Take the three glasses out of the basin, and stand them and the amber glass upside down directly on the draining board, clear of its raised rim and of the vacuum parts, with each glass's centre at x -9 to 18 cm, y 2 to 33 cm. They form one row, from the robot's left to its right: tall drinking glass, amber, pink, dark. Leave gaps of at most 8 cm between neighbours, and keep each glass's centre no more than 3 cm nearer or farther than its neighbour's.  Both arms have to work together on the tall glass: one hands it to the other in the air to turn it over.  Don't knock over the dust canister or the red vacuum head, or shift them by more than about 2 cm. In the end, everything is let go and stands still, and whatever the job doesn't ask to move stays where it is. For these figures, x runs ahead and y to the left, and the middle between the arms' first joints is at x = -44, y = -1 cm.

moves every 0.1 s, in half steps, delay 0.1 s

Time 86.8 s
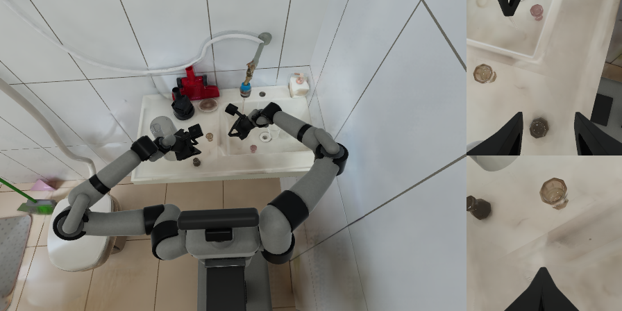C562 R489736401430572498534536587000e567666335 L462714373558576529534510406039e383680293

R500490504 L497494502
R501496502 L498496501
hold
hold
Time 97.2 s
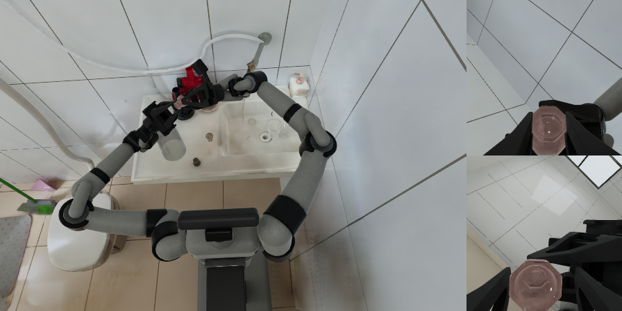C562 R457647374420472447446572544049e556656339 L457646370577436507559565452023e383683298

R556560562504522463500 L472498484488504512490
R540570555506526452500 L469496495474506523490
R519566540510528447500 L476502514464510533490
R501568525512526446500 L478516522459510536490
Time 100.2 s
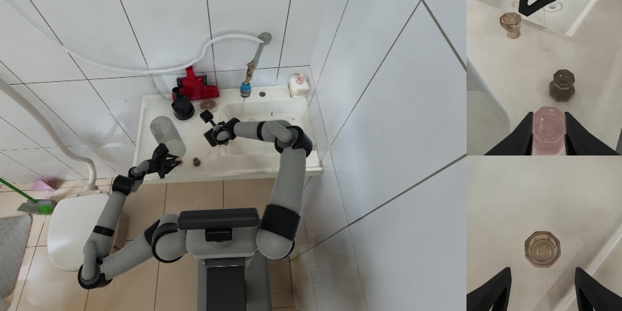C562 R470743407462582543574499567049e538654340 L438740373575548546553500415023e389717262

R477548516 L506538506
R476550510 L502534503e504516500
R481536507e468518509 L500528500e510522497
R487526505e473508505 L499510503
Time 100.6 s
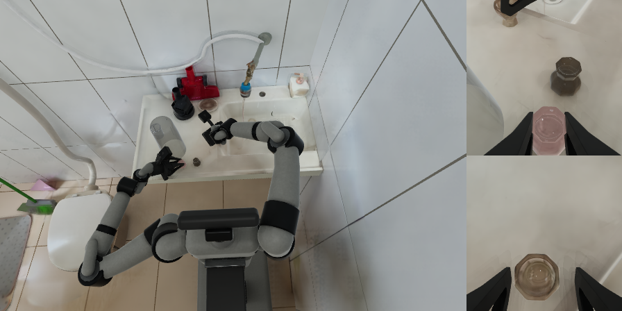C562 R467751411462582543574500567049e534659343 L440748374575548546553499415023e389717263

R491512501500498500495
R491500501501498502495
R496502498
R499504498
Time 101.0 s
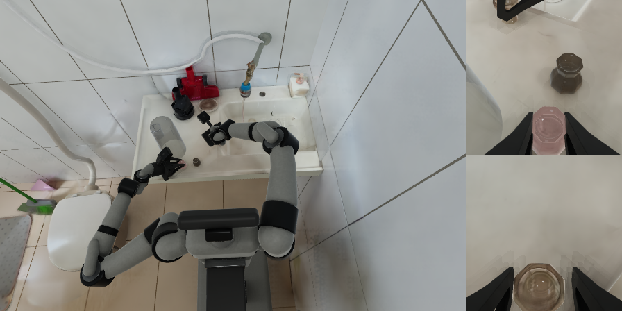C562 R465753411461582542574500568045e531660344 L440749374575548546553500415023e389719263

R499504498
hold
R499502498500500500460 L500498500503500501518
R499502498500500500460 L500500500502500499518
R499502498499500498467 L499500498500500500516
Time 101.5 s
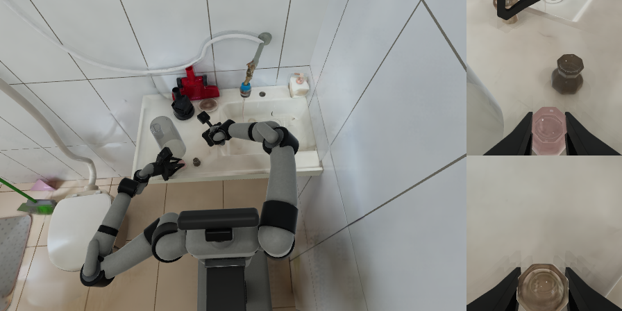C562 R465753411461582542574500568034e531660344 L439749374574548547553501415030e389719263

R499502498499500498467
R502502499502500499467
hold
hold
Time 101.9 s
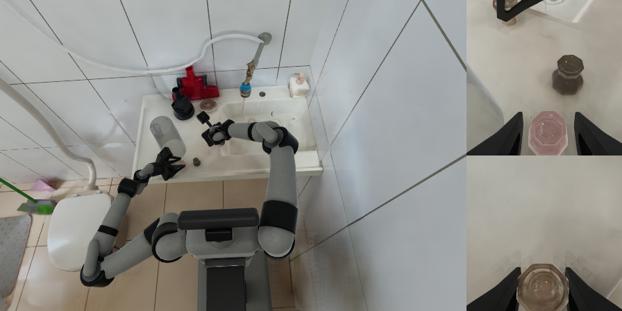C562 R465753411461582542573500568034e531660344 L439749374574547547553501415039e389719263

hold
hold
R503482498498500501490 L489478493502500499500
R503464493 L478458483501502497500
R500428488495498508490 L475420478505508492500
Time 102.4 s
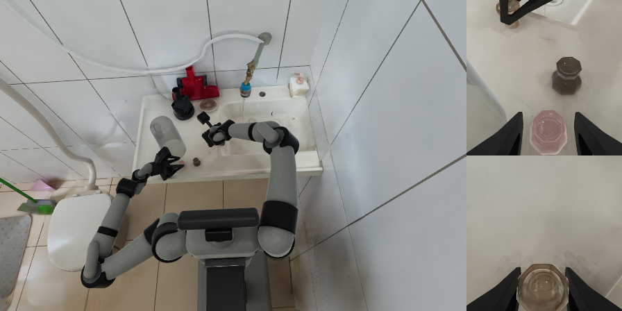C562 R466752410461582542573500568034e532659343 L438745373575547547552502415039e390720262

R488396484491494517490 L477396474509516488500
R482374478486490527490 L481376483519518484500e518526503
R480366475483488534490 L484368493524518481500e510522520
R476366472480484540490 L494362501532518479500
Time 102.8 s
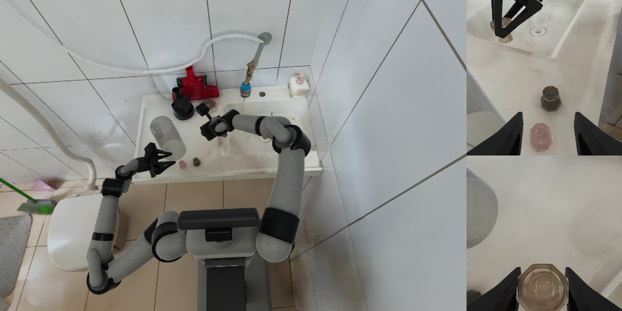C562 R462732405448579532568516571034e538649338 L434724368584536541542505409039e393723260

R475370470477482544490e559486479 L496362505539516479500
R480378470476482547490e558502489 L504366507544516476500
R485392471475480548490 L506374510547514474500
R493406472474478546490 L510386513550510475500
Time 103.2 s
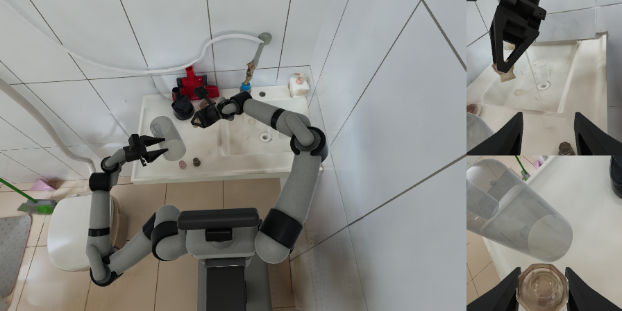C562 R456705399422561511547547574034e547645333 L435698369592512536533524409039e393725266

R487396475476476547490 L509390515552504474500e489496537
R490396476478476548490 L510400517554500473500e488492535
R494404478478478548490e525532515 L513412518555498474500
R497410476479478550490e526538520 L518420515553496476500
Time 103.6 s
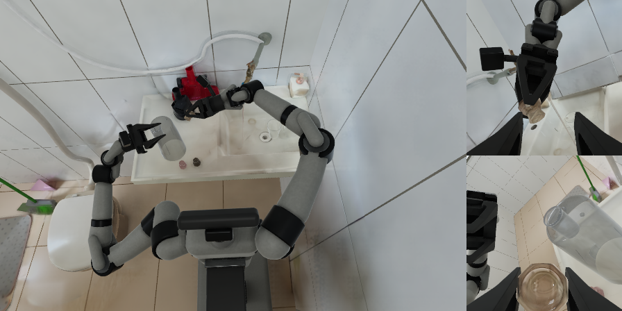C562 R453684393406531487514570570034e552648334 L437677371593480532537550422039e392725274

R502414476477476551490 L518422515553492476500
R504416472477476551490 L522428513550492475500
R503408473480478552490 L525434511547492477500
R504414472480480549490 L523446507533492485500e496486549
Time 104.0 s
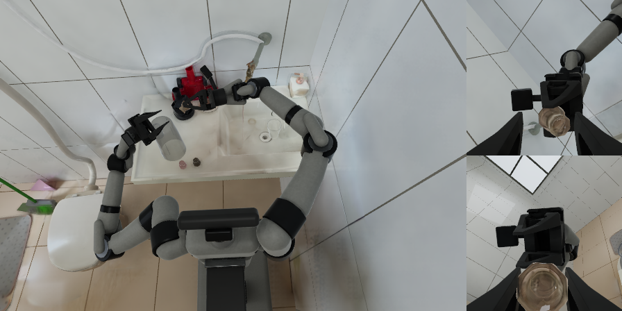C562 R454665388405493470476578558034e556654337 L442664374586454524551566445039e391725284

R506420471481480546490 L522458506522494489500e495484535
R505442476486486536490e509538515 L514478503511498496500
R502458485492490526490e509536515 L504494502
R500484493494494513490 L497496502
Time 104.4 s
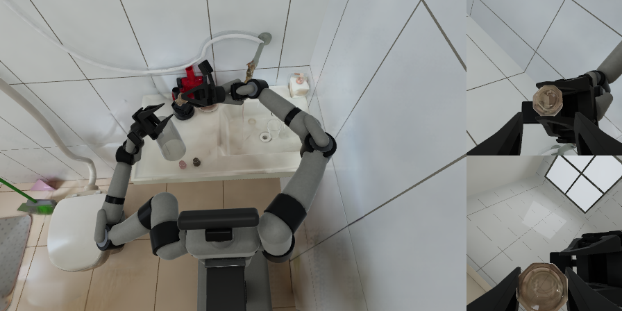C562 R455651383415464461449573546034e557660339 L446658375582446520556569455039e391724291

R503496501
R501494497
R501490497
R501492497
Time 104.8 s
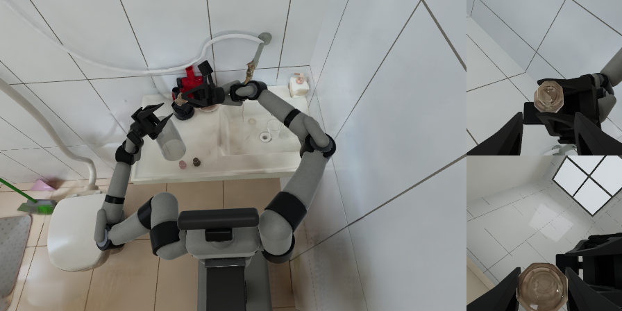C562 R455651383416461461446572544034e558662340 L445658375582446519556570455039e391724291

R501492497
R499494498
R499496498
hold
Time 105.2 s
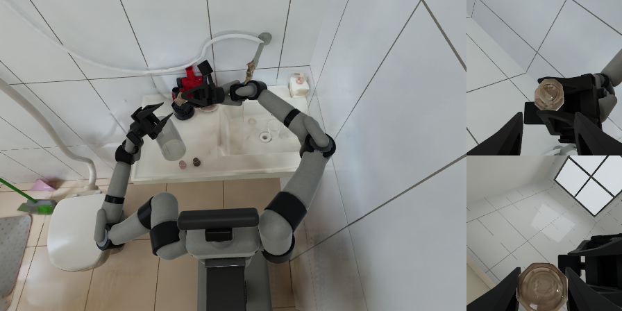C562 R455650382417460461445572543034e557662340 L445658375582446519556570456039e391723291

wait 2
L518490503501498497500
L535480507502498496500
L547472505
L546470507502500499500
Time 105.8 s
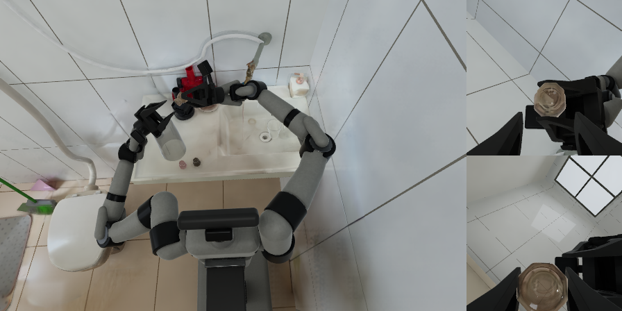C562 R455650382417460461445572543034e557662340 L449656376581444520558569457039e391723294

L536476506
L526482505
L514490503499500498461
L507496500499500498461e496492500
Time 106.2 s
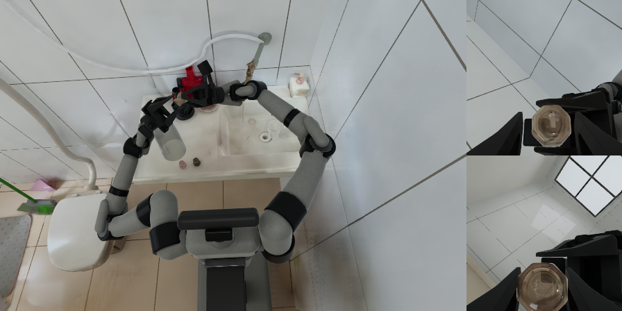C562 R455650382417460461445572543034e557662340 L455651377580444520559569459032e391721298

L500498500497500499476e495492499
L500500500498500501478
L502500499500500500478
L500500500500500500478
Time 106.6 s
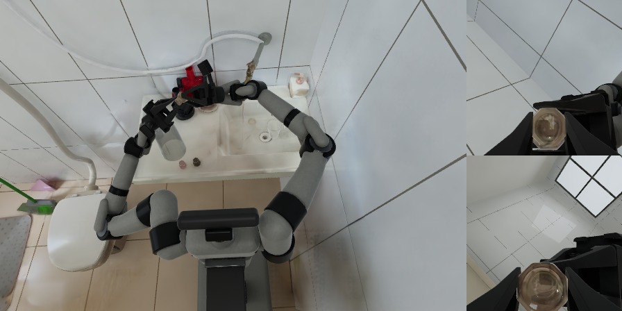C562 R455650382417460461445571543034e557662340 L456651377580443520559569458023e391720298

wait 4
R500500500500502500517
R500500500500502500517
R500500500500500500516
hold
hold
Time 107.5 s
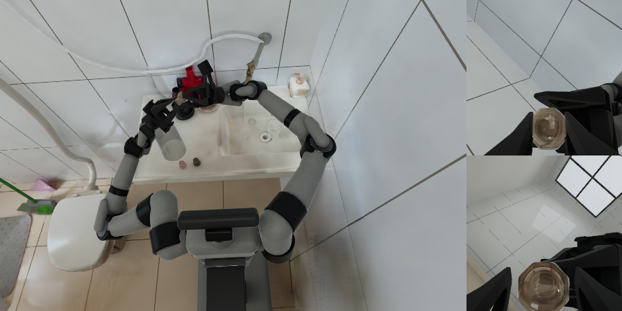C562 R455650382417460461445571543049e558662340 L456651377580443520559569458023e391720298

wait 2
R521508508501502495500
R544518516501504490500
R585530529505512474500 L486502488497500502490
R610534532509518460500 L471506475494500506490
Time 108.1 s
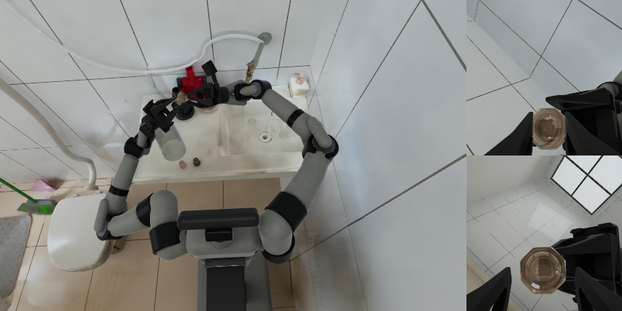C562 R460653384414465462450575544049e560661338 L455651377580443520559569459023e390720297

R614532532511522452540 L451528476480500517490
R607534527512522449540 L434546483469500526490
R598540523514520445526 L433560493462498530490e493496422
R595544527514522445507 L434572502456496531490e501500434
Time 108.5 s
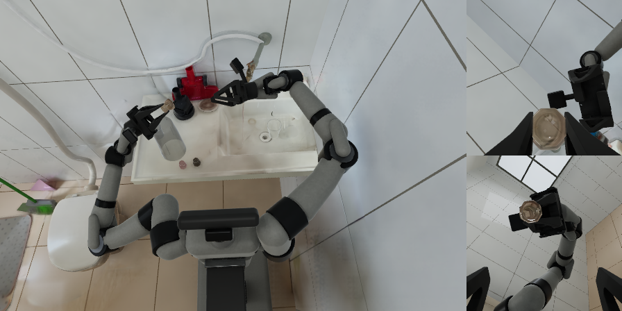C562 R482661389404499473484583554086e567653329 L444653371587458526550572451023e388719285

R592548529514522445500 L439576504455494529490
R590554530513520443500 L444576503455494527490
R588562531516518444500 L447578501454492525490
R586566535517516446500 L451580499456490524490
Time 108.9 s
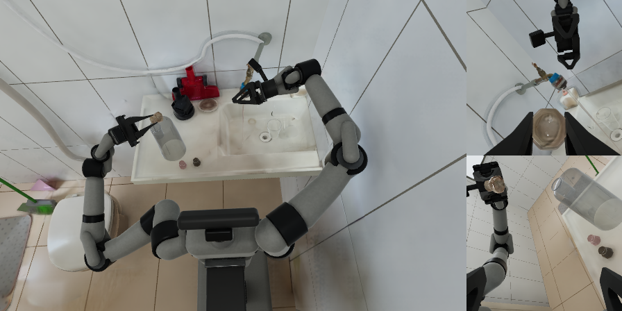C562 R500673395409539488524576561089e569647323 L432667371591488539537563432023e389720275

R585576538517516446500 L458588499456488524490
R585582540517514446500 L462596502455486522490
R580590541519510449500 L465598500456486519490
R577594543520508451500 L468602498456486519490
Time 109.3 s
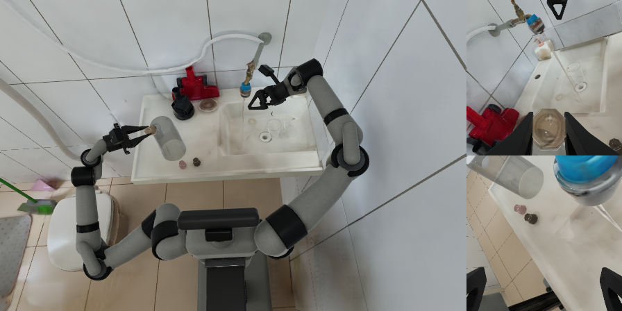C562 R517689403430571504556552564089e568646321 L424684371587516547535546419023e390719269

R569602542517504455500 L473608497456482519490
R568610543517504458500 L477612497456480517490
R560618541517500462500 L486616497457480514490
R556620539516496465500 L492618498459480513490
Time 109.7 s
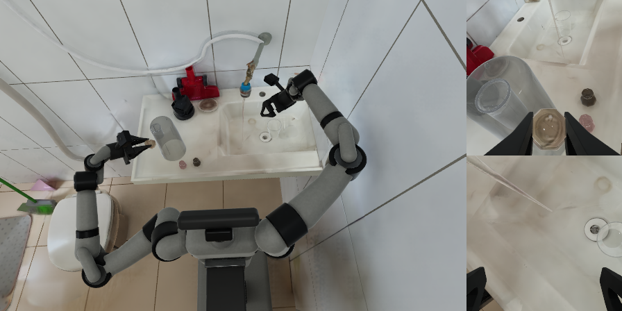C562 R532710413456588517571522567089e569649324 L418705371577541549542525413023e390718264

R552622541516494467500 L495618499462478514490
R550628540515494470500 L497618499463478513490
R541624534513494476500 L504606500470482508490e501508502
R538618529511492479500 L508596502475484505490e501512506
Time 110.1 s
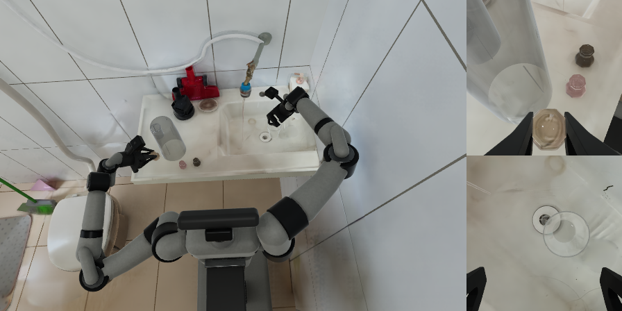C562 R543734421476593527571497570089e569657329 L417727371565560546554507416023e390717262

R521586520507494489500 L508562505488488503490
R510562513504496495500 L502534508495494503490
R502528508 L504520502
R502510503 L503510501
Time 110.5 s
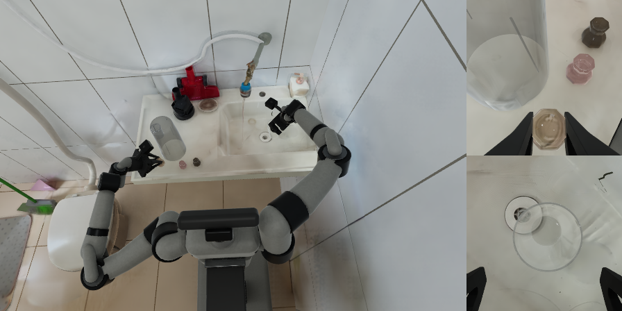C562 R547750425482593531568489572089e569665333 L418739372561565545559500419023e390718262

L500504500
L500504500
L500504500
L500504500
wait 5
R498522508504500502500 L506518506
R494544517507498508500 L512534509
R491564517502498508500 L511536507
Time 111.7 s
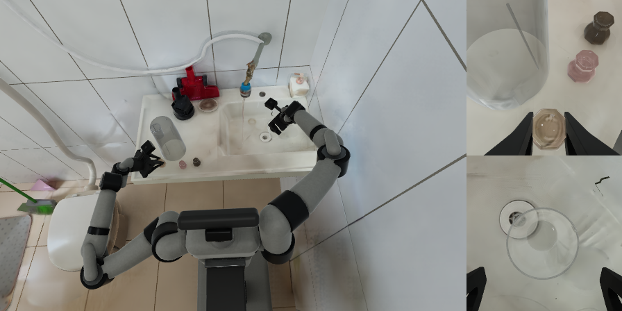C562 R546752427481592534567487573089e568667334 L419743372560566544560499420023e390718263

R490570515500500504500 L509528507
R485556518 L504526502
R483546515 L500520500e508516498
R488530512 L498508501e510518497
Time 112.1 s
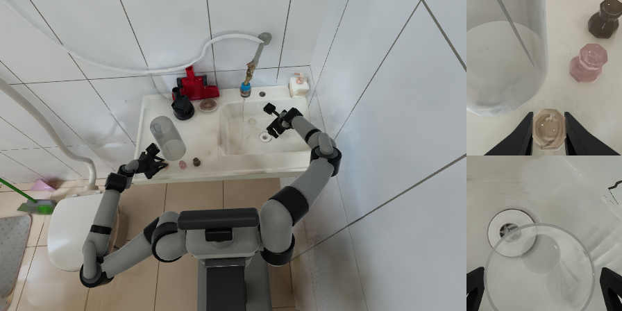C562 R545764430479591535568488573089e566675338 L421749373560567544560499420023e389718263

R491522508 L501494502
R496510505499500503490 L501492502502500499518
R497502502499500503490 L500496500502500499518
R500498500500500500494 L500496500502500499516
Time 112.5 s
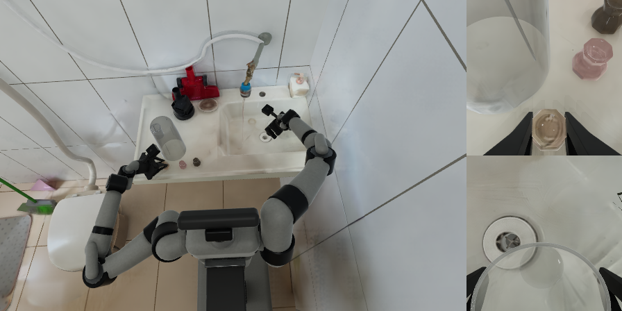C562 R544768432478591535568488573082e564679340 L420750373560566545560500420030e390720263

hold
hold
hold
hold
R500498500500500500460
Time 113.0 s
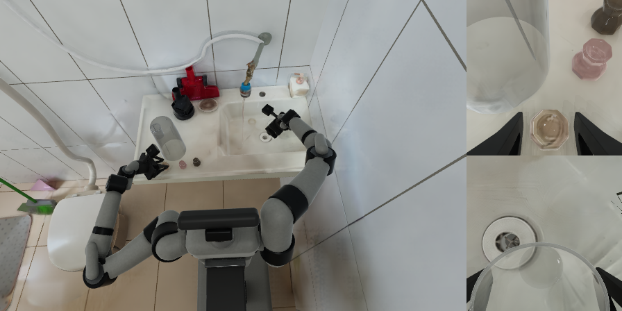C562 R544768432478591535568488573079e564679340 L420750373560566545560500420039e391720263

R500500500500500500460
R500500500500500500460
R500500500500500500460
R500500500500500500460
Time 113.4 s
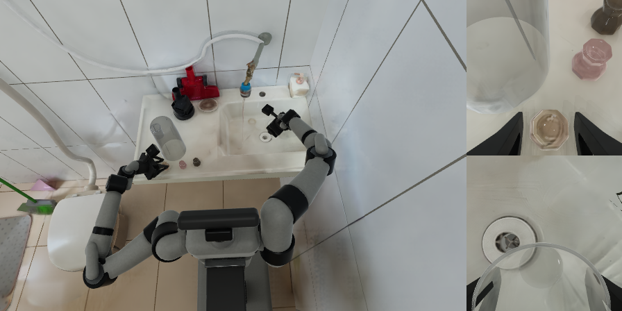C562 R544768432478591535568488573065e564679340 L420750373560566545560500420039e391720263

L492486495
L488472491
R501482497 L478446490507502496500
R501466495 L477430486513504490500
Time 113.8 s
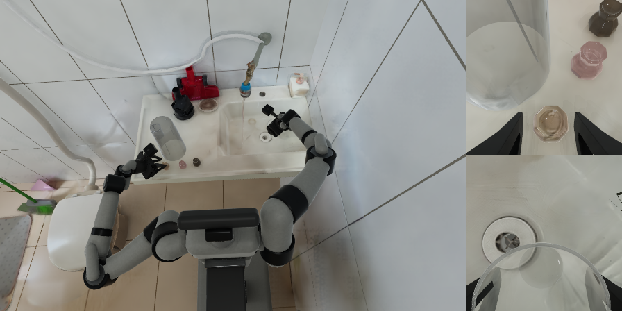C562 R544768431478591535568488573065e564678339 L419745372561565545559501419039e391721262

R503428489496500505490 L480412493524506486500
R501400483492500507490 L485406498532508483500
R494374474488498512490 L492404502535510481500e524536502
R483364464484496516490 L498408504537508480500e523536507
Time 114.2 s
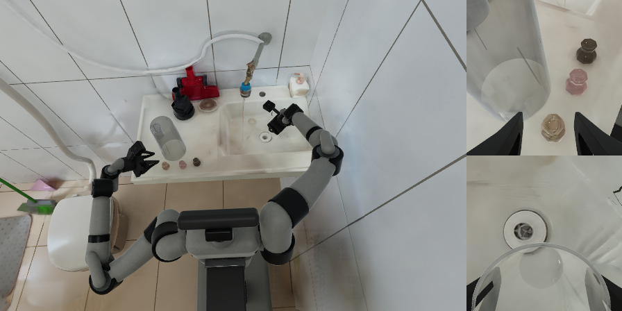C562 R543755427475592529567495574065e567670336 L416728371569551551554510417039e395725260

R475366454482494520490 L506412506541508478540
R470372450480492521490 L509418507541510478540
R463378445479492524490 L511424507539510479529
R456382442480492528490 L513424506540510481510
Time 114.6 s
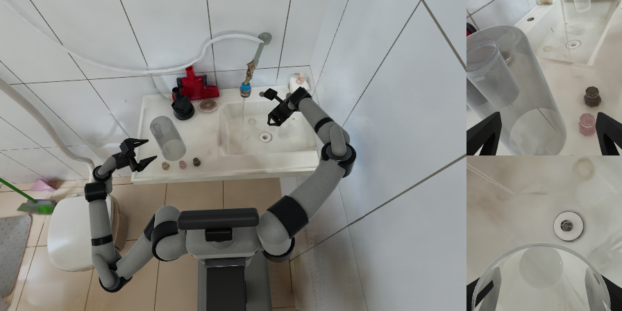C562 R537730417460591514562516577065e568657329 L418711371578526556550526418075e399731262

R449386442479490531490 L517426506542510480500
R447388443480490533490 L516426507541508478500
R436390443481490535490 L518426508541506478500e501508521
R431392443480490537490 L518426508542506480500e495504524
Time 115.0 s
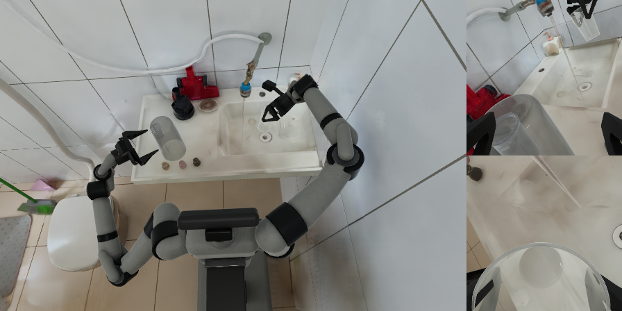C562 R527708405441580496551541576065e568649324 L422697372585499553549542423080e401735266

R428398445481488539490 L522432506540508481500
R424402447480486540490 L523430507540508481500
R416406450481486542490 L525426506542508480500
R411408455483486545490e503506510 L526428508541508483500
